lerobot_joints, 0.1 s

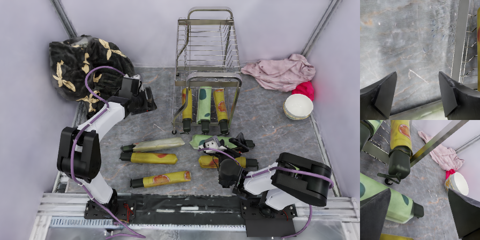R joints 63 84 9 70 68 -42, 252 -177 128, 100 -8 -3, -3 -69 72, 88. L joints -14 98 69 -20 3 -23, 418 175 112, 62 -23 -75, 3 -95 31, 64. Camera -158 12 962, 51 2 -86, 0 -100 -2
{"right_j1.pos": 62.9, "right_j2.pos": 84.0, "right_j3.pos": 9.3, "right_j4.pos": 70.0, "right_j5.pos": 67.9, "right_j6.pos": -42.0, "right_grip.pos": 99, "left_j1.pos": -14.1, "left_j2.pos": 98.0, "left_j3.pos": 68.9, "left_j4.pos": -19.5, "left_j5.pos": 3.4, "left_j6.pos": -23.3, "left_grip.pos": 72}

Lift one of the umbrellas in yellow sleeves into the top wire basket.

{"right_j1.pos": 66.3, "right_j2.pos": 90.1, "right_j3.pos": 11.9, "right_j4.pos": 83.4, "right_j5.pos": 68.0, "right_j6.pos": -55.0, "right_grip.pos": 99, "left_j1.pos": -15.6, "left_j2.pos": 105.6, "left_j3.pos": 83.2, "left_j4.pos": -33.8, "left_j5.pos": 10.8, "left_j6.pos": -26.9, "left_grip.pos": 72}
